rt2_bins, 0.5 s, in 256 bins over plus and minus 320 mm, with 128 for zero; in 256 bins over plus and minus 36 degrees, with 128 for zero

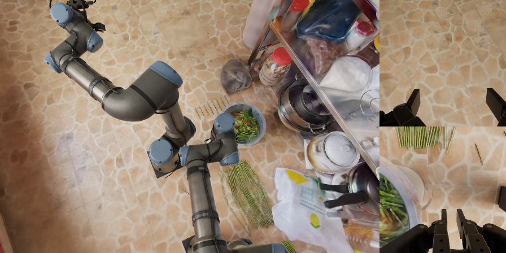R 273 203 312, 0 0 -100, -100 -6 0, 16. L -77 930 490, 17 47 -87, 94 -33 0, 87. Camera 43 9 1406, 12 28 -95, 91 -41 0

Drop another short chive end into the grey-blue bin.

0 113 127 83 127 128 153 209 128 128 128 128 128 128 1
